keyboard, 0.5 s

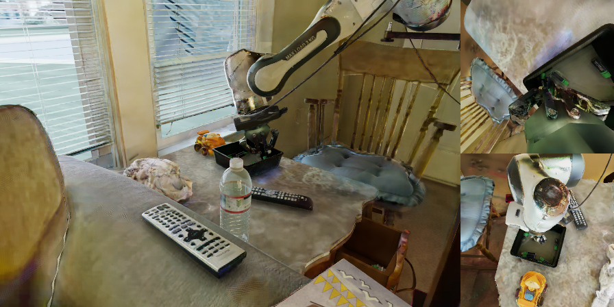R 122 424 947, 32 95 -4, -95 32 -7, 15. Camera 449, 1 40 92, 100 -2 0

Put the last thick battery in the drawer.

> a11 r47 w1 x15
